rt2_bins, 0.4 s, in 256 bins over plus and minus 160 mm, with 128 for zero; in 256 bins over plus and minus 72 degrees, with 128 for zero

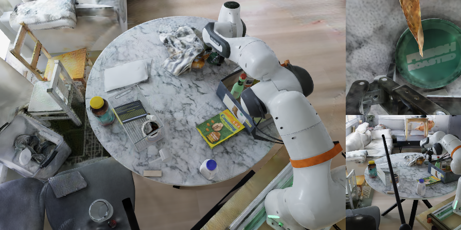R 705 -360 0, 0 0 -100, 75 -66 0, 88. Camera 220 382 971, 35 -29 -89, -64 -76 0

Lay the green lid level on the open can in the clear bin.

0 128 128 129 128 128 128 20
